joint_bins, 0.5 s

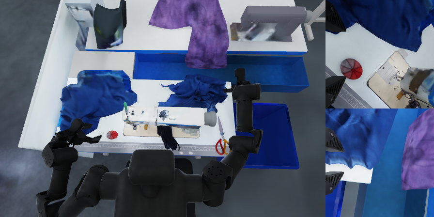R joints -44 -44 15 -72 -13 80 38, 579 -490 61, 39 7 -92, 13 -99 -2, 39. L joints 39 40 45 -146 -4 63 -79, 284 367 124, 36 -35 -87, -70 -71 -1, 84. Camera 68 -50 1209, 31 1 -95, 0 -100 -1

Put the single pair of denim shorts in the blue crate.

113 137 138 149 134 131 124 89 128 128 128 128 128 128 128 202
